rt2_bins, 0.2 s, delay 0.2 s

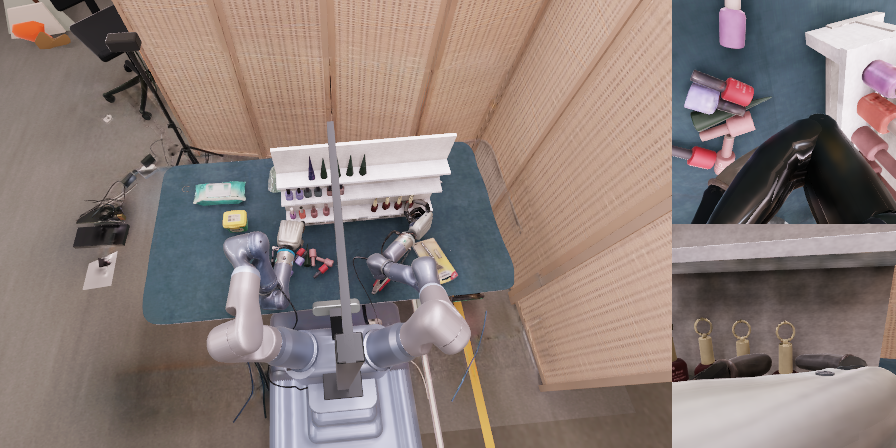R 532 -295 132, 95 27 17, 27 -96 0, 21, tips -11 94 114, -30 115 140, -36 77 107, -45 70 82, -59 66 70. L 421 123 109, 27 -35 -90, 94 -10 32, 22, tips -1 92 113, 17 115 144, 21 79 91, 37 76 80, 50 77 62. Camera -143 14 1289, 46 -1 -89, -4 -100 0

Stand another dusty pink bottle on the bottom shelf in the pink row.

0 104 120 120 101 135 143 185 128 128 128 128 128 128 128 128 128 128 128 128 128 128 128 113 114 114 138 158 99 166 128 128 128 128 128 128 128 128 128 128 128 128 128 128 128
